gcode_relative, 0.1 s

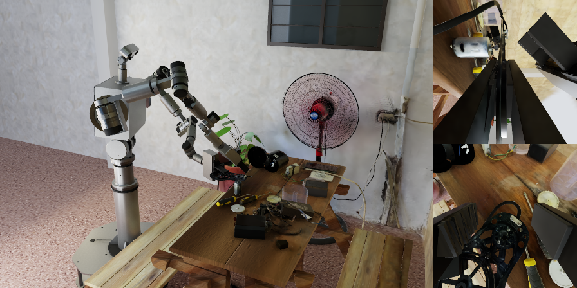R 551 -137 141, 57 34 -74, 52 -85 0, 64. L 466 -101 89, 67 -74 0, 0 0 100, 6. Camera 617 -1835 875, -10 93 -34, 99 11 0

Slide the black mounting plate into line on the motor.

T1 G91 G1 X0.0 Y0.0 Z0.0 A0.0 B0.0 C0.0 S64.6
T2 G91 G1 X-0.2 Y-1.0 Z-0.3 A0.0 B0.0 C0.0 S0.4
